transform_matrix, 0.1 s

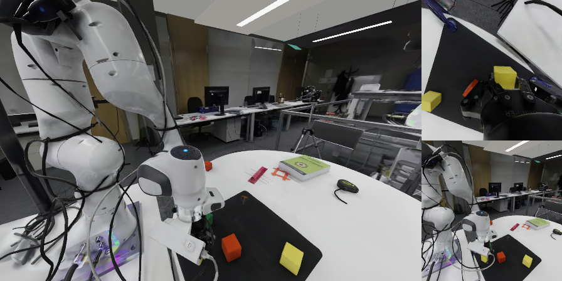R 246 -226 63, -1 -3 -100, -59 81 -2, 50. Camera 174 -492 540, 42 83 -37, 88 -46 -3
matrix: -0.806 -0.592 -0.015 0.246 -0.592 0.805 -0.032 -0.226 0.031 -0.017 -0.999 0.063; gripper: 0.050

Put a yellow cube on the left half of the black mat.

matrix: -0.837 -0.547 -0.004 0.258 -0.547 0.837 0.001 -0.207 0.003 0.003 -1.000 0.085; gripper: 0.010
